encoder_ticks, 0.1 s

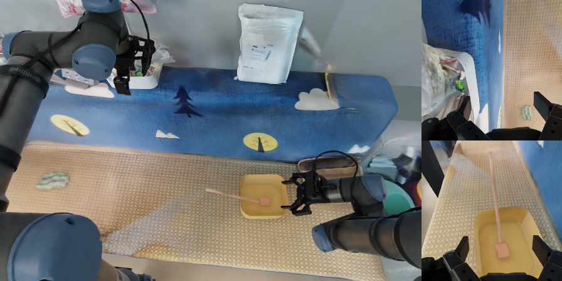R joints -67 -113 -147 17 132 -54, 369 -197 207, 6 75 -66, 100 -7 2, 87. L joints -87 -100 -77 -85 98 91, 603 338 522, 13 15 -98, -99 -3 -14, 88. Camera 74 0 1121, 48 8 -87, 9 -99 -4
1281,767,380,2244,3551,1433,87,1059,913,1171,1081,3160,3081,88

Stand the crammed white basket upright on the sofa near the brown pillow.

1310,644,366,2371,3586,1377,87,1059,913,1171,1081,3160,3081,88
